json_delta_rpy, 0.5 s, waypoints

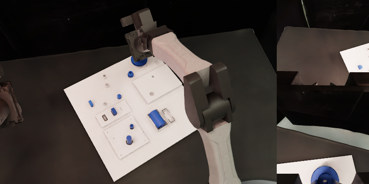R 548 -145 54, 60 13 -79, 20 -98 0, 30. L 339 246 220, 75 1 -66, 0 -100 -1, 27. Camera -4 -3 809, 47 -12 -87, -25 -97 0

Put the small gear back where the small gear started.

{"right": {"position": {"x": -1.2, "y": 2.1, "z": -20.1}, "rotation": {"roll": -0.9, "pitch": 1.0, "yaw": -0.5}, "grip": 0.00}, "left": {"grip": 0.35}}
